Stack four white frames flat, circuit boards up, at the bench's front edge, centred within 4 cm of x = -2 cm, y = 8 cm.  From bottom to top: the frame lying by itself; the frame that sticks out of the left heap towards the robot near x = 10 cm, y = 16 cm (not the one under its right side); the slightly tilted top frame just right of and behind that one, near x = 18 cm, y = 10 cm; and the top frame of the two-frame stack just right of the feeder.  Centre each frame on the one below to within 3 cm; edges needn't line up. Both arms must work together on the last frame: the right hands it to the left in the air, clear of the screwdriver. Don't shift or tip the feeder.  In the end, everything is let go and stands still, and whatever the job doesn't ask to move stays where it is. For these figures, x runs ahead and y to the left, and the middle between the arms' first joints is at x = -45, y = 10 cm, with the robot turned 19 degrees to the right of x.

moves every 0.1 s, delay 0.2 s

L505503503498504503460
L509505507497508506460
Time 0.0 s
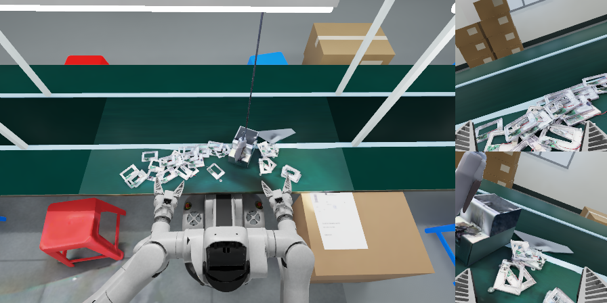C559 R563796389498535593593467515119e545760226 L431794385495535594595531493119e384732243

L516508511494514509476
L520512513492518512500e491503517
L523514515491521514500e488506527
L522511519492522515500
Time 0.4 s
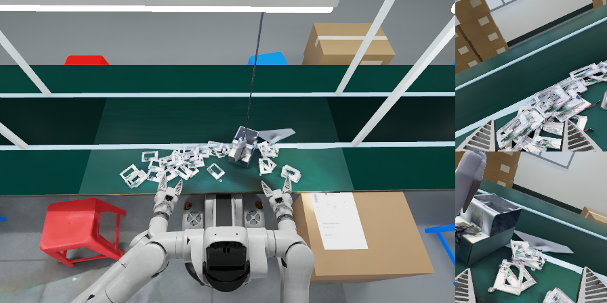C559 R563796389498535593593467515119e545760226 L436798389508543590587540473075e380731250

L523512519491522516500
L524513518491522516500
L524512519492523516500
L523513519491523516500
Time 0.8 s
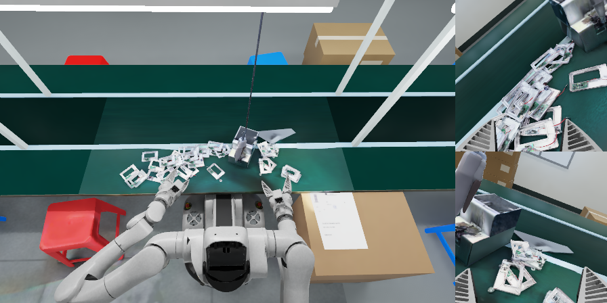C559 R563796389498535593593467515119e545760226 L446803396524558578564551442075e374728268

L523513519491523516500
L523512520492523516500
L523511521492523516500
L522502531493525518500e507540579
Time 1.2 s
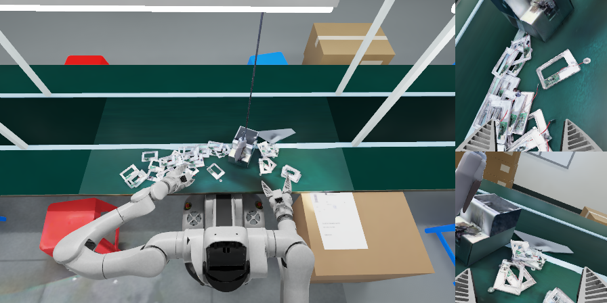C559 R563796389498535593593467515119e545760226 L455812400533574559533549419075e372721291

L523499541492530523500e514552597
L534499546490537526500e526551620
L547498550487544530500e540540642
L557498552486550534500e557523661
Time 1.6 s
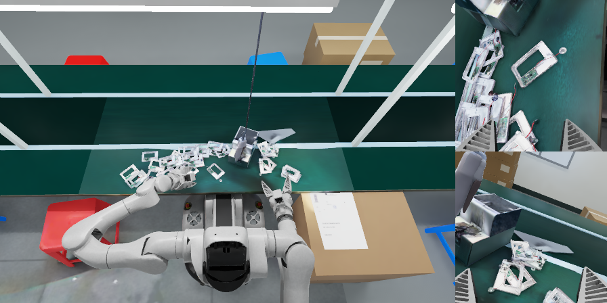C559 R563796389498535593593467515119e545760226 L456819402533581549519545413075e373729302

L564497552485556538500e573490676
L564498552485561543500e592453684
L555499551486564548500e610422682
L542499552488565552500e630397672
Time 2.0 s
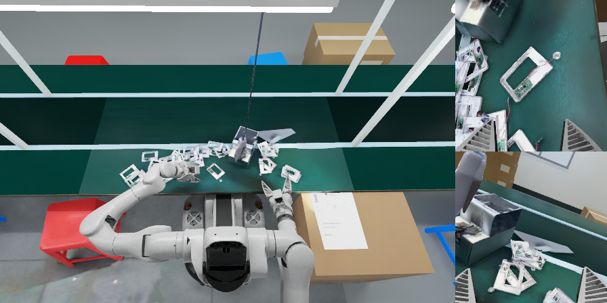C559 R563796389498535593593467515119e545760226 L468823409540586532499535406075e379739321

L522498552492562553500e637386650
L500495555496557553500e641383624
L479489557501546548500e627391590
L468480558504533539500e604408557
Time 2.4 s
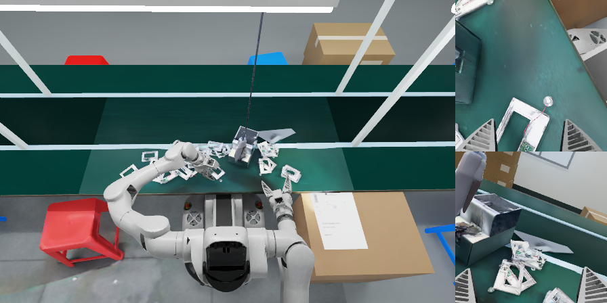C559 R563796389498535593593467515119e545760226 L490830411534594503455519413075e398731352

L473471550506518525500e566438526
L499472530506506506500
L502494503
hold
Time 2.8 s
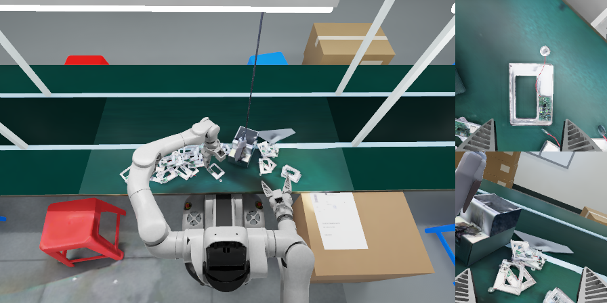C559 R563796389498535593593467515119e545760226 L481826425500600500428500430075e423711370

hold
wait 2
L505507493
L509513486
L509519486
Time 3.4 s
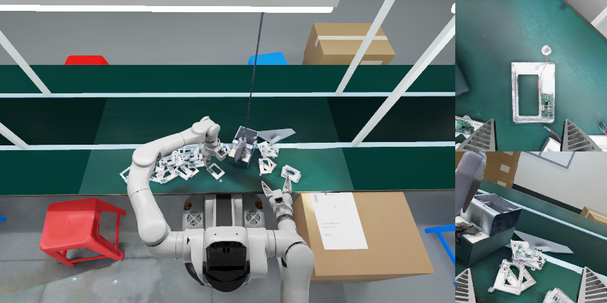C559 R563796389498535593593467515119e545760226 L482826424501600500428501431075e423710370

L506520489500499501500e510495502
L504518492e512490502
L504508500
L503508501
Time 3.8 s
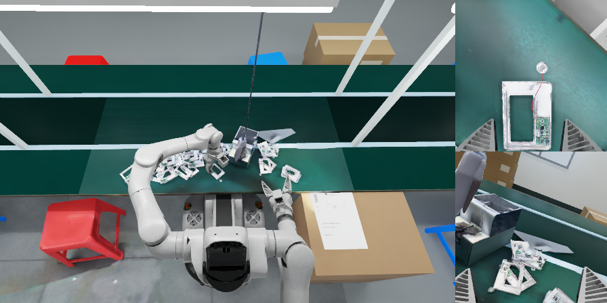C559 R563796389498535593593467515119e545760226 L485834419500600499428499430075e425711370

L501510500
L499510500e509492501
L498508501e510489501
L501501505
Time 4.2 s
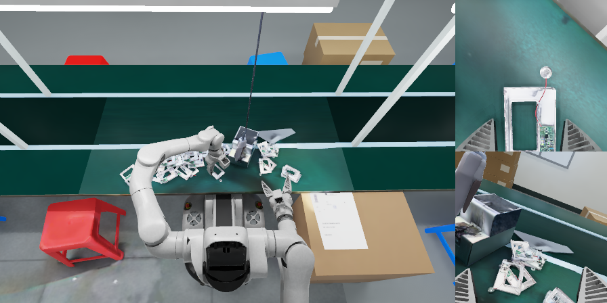C559 R563796389498535593593467515119e545760226 L485838418500600499429499430075e428710371

L501503503
L500506501
L500507500e507495500
L500505500e506494500
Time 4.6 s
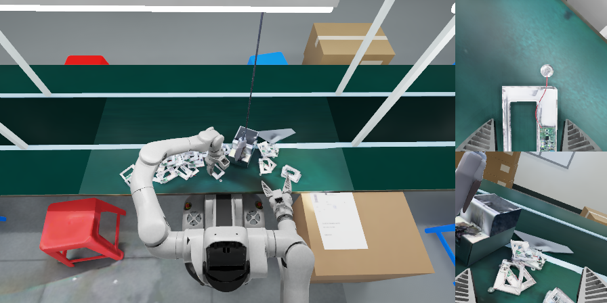C559 R563796389498535593593467515119e545760226 L485839419500600500429500430075e430708371

L501500502
hold
hold
hold
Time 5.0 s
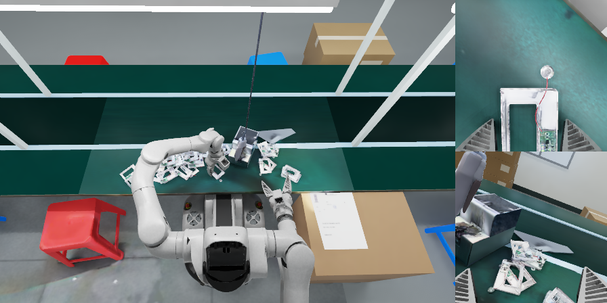C559 R563796389498535593593467515119e545760226 L485840419500600500428500430075e432707371

L500501501501499499495
L500500500500499500495
L499500500500500500494
L499500500500500500494
L499500500500500500494
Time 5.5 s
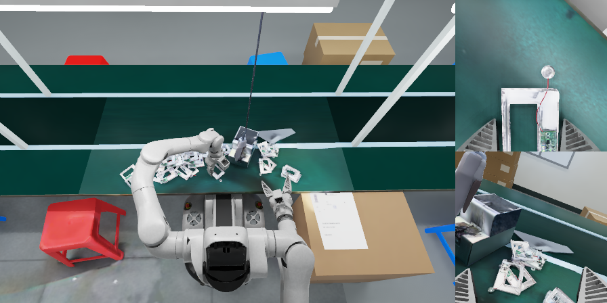C559 R563796389498535593593467515119e545760226 L486840419500600500429500430068e432707371

L500501500500500500494
L500500499500500500494
L500500499500500500495
L500500499500500500495
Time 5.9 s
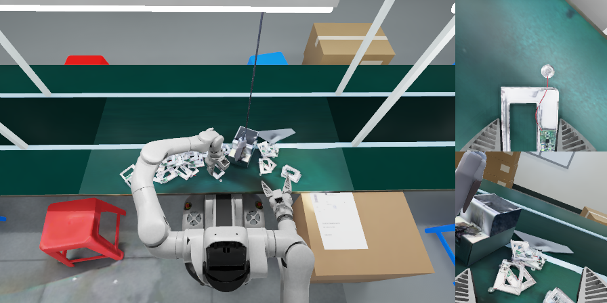C559 R563796389498535593593467515119e545760226 L485840419500600500429500430061e432707371

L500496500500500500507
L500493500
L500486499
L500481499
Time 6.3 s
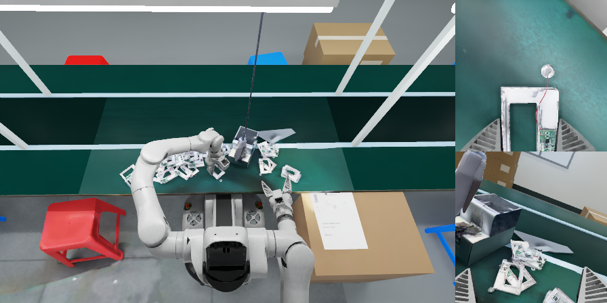C559 R563796389498535593593467515119e545760226 L485839419500600500429500430061e431706371

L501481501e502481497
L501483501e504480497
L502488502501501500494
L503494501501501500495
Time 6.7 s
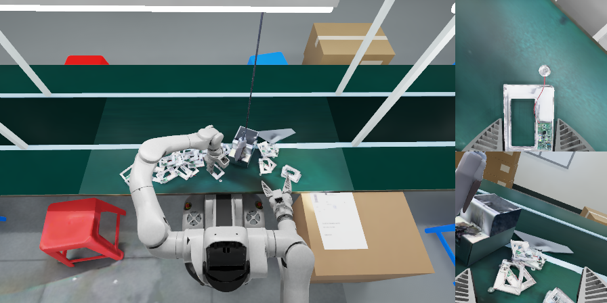C559 R563796389498535593593467515119e545760226 L485832419500600500429500429057e431702370

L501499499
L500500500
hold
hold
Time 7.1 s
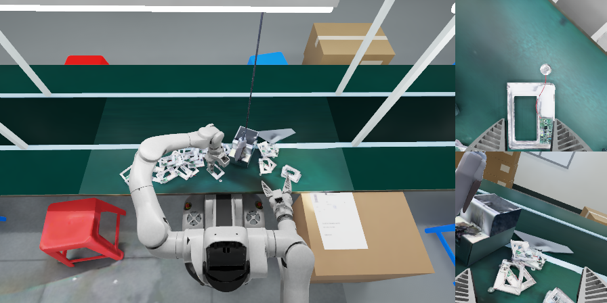C559 R563796389498535593593467515119e545760226 L485831419500600501429500430051e432700370

hold
L500500500500500500526
L500500500500500500526
L500500500500500500513
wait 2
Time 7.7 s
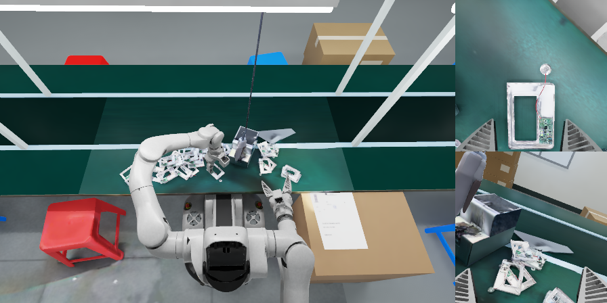C559 R563796389498535593593467515119e545760226 L485831419500600501429500430076e432700370

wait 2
L500507499
L500513498
L499514498
L499511501
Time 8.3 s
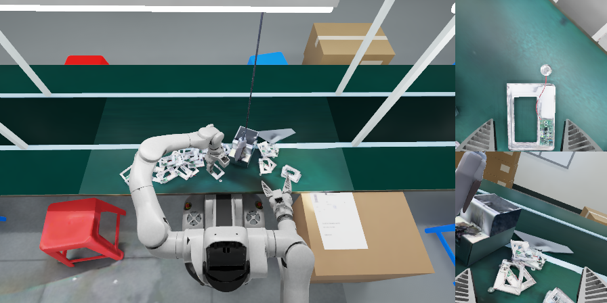C559 R563796389498535593593467515119e545760226 L485833418500600500429500430076e432701370

L499510502
L499509501
L499507501e506498500
L499505502e507496500
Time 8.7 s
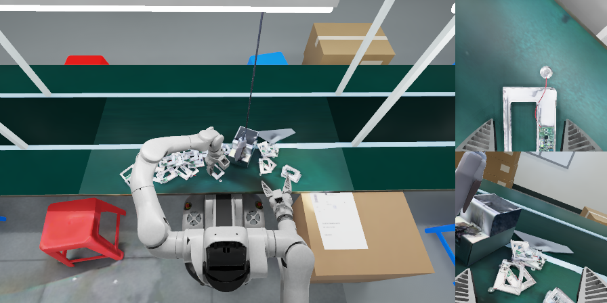C559 R563796389498535593593467515119e545760226 L485837418500600500429500430076e433703371

L502502502
L502503501
L501505500
L501505499
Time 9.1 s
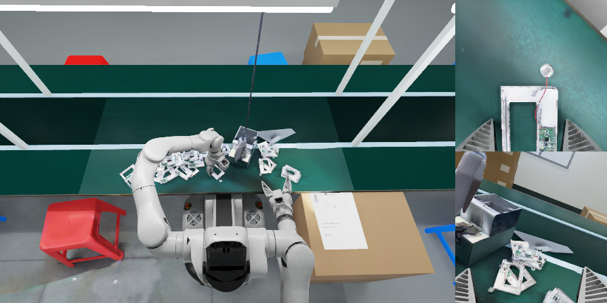C559 R563796389498535593593467515119e545760226 L485839419500600501429500430076e435703371

L500502499
L500502499
L500502499
L500502499
L500502499
L500502499
L500502499
L500502499
L500502499
L500502499
L500502499
L500502499
L500502499
L500502499500500499495
L500503499500500499495
L501501499500500499494
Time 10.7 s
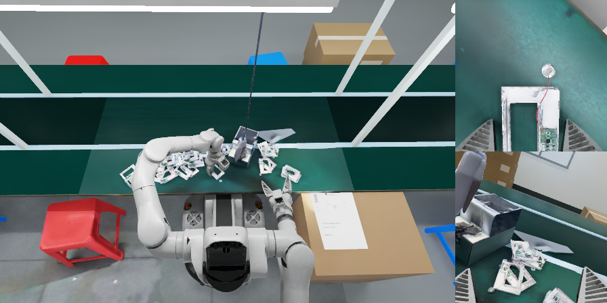C559 R563796389498535593593467515119e545760226 L485840419500600501429500430075e435703371

L501500500500500500494
L502500500500500500494
L502500500500500500494
L501500500500500500494
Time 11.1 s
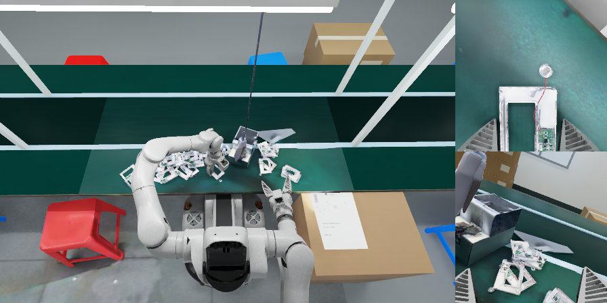C559 R563796389498535593593467515119e545760226 L485840419500600500429500430067e434703371

L501500500500500499494
L501500500500500499494
L501500500500500500495
L501500500500500500495
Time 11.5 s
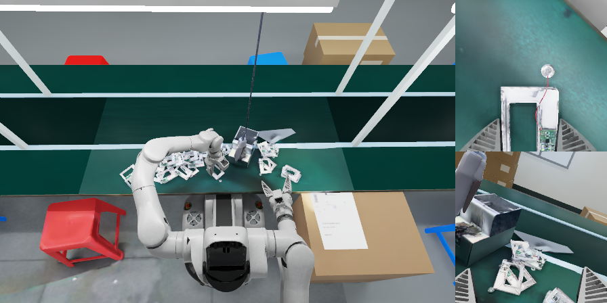C559 R563796389498535593593467515119e545760226 L485840419500600500429501430062e434703371

L501500500500500500507
L501497500
L501493500
L501486499
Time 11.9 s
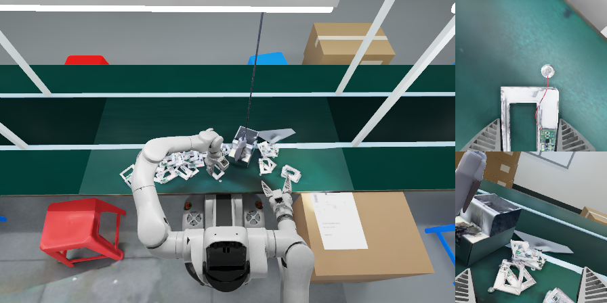C559 R563796389498535593593467515119e545760226 L485840419500600500429500430062e434702371

L501481499
L500481501
L500482501
L500489500e503489497
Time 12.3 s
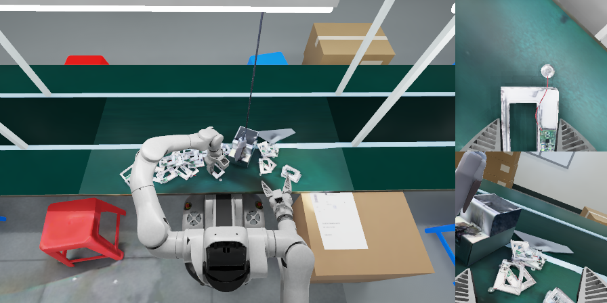C559 R563796389498535593593467515119e545760226 L485834419500600500429501430062e434700370

L500495500e504492498
L500498500
hold
hold
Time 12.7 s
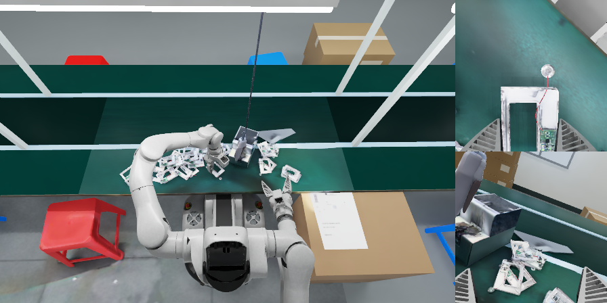C559 R563796389498535593593467515119e545760226 L485831419500600501429501429062e434697370

hold
L496500493500495500500
L491500488500490500500
L482499484500482501500
L478499479500476501500
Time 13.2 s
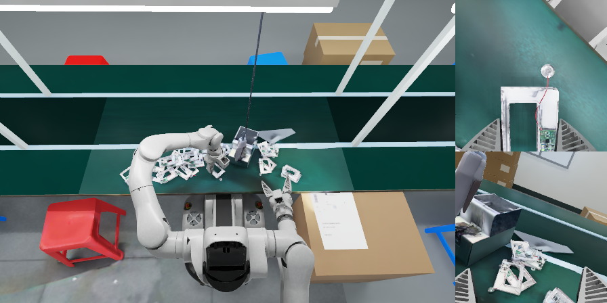C559 R563796389498535593593467515119e545760226 L484831416501600500434501425062e431696369

L474500475501472501500
L473499474501471501500
L474498476501473501500
L477499478501476501500
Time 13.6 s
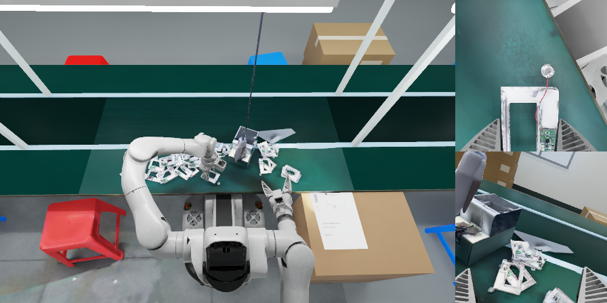C559 R563796389498535593593467515119e545760226 L476832405500600500466500406061e423694366

L481508482500483501500
L485515486499488501500
L492516492499494500500
L495515496
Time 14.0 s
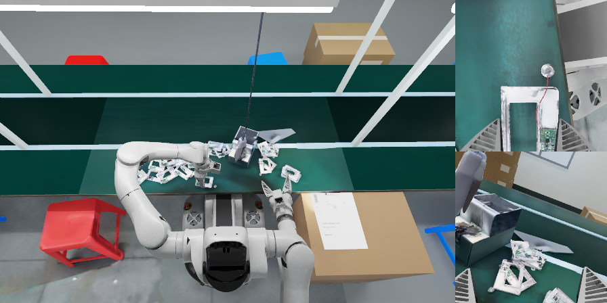C559 R563796389498535593593467515119e545760226 L469834398499600501491501400061e415697364

L498511499
L499508500
L499505502
L499504503
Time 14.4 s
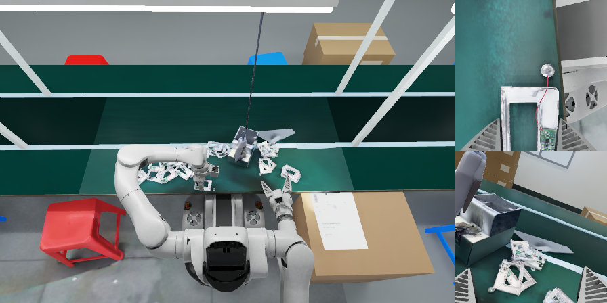C559 R563796389498535593593467515119e545760226 L468838396500600500493500400061e414700365

L499502503
L499501503
L499501503
L499500502
